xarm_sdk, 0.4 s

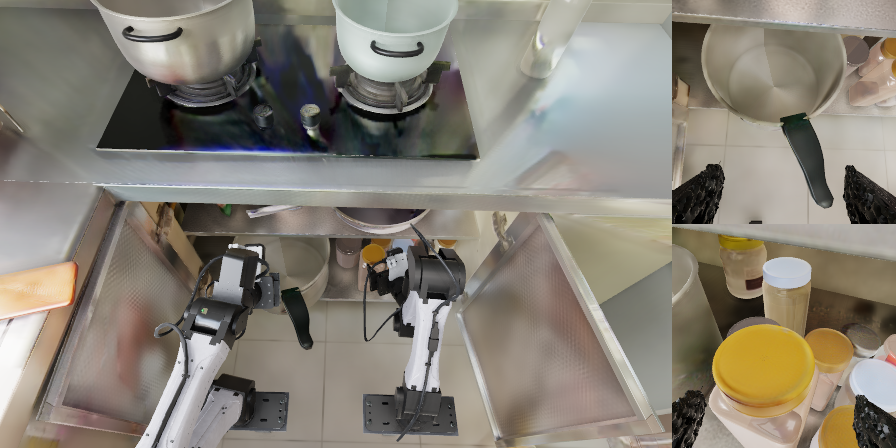R 400 -151 220, 86 35 -38, 37 -93 -3, 85. L 239 152 430, 61 -6 -79, 1 -100 9, 70. Camera -102 -16 1218, 54 0 -84, 2 -100 1
right.set_servo_cartesian([399.8, -150.7, 220.2, -175.8, -67.7, 17.6])
right.set_gripper_position(773)
left.set_servo_cartesian([238.5, 152.5, 429.6, 173.9, -37.1, 4.1])
left.set_gripper_position(635)

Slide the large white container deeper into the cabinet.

right.set_servo_cartesian([332.8, -191.6, 281.8, -179.2, -63.7, 24.2])
right.set_gripper_position(774)
left.set_servo_cartesian([204.5, 111.9, 329.2, 173.7, -22.1, 15.5])
left.set_gripper_position(634)
